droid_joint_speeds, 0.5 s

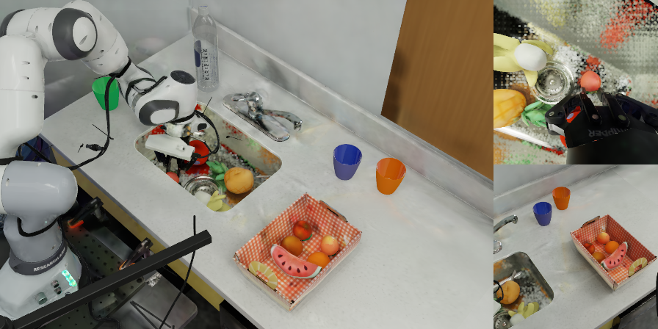R joints 38 44 -25 -122 40 146 -44, 475 87 -116, -21 1 -98, -41 91 10, 31. Camera -265 -872 1288, 49 44 -75, 67 -74 0

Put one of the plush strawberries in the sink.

[0.00, 0.00, 0.00, 0.01, 0.00, 0.00, 0.00, 0.34]
